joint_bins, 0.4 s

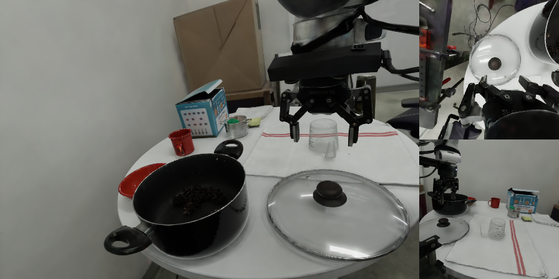R joints 51 18 -30 -152 44 165 51, 389 93 146, 0 4 -100, 94 33 1, 88. Camera 188 457 362, 79 -48 -39, -58 -78 -22

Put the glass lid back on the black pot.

151 131 115 126 120 130 143 255
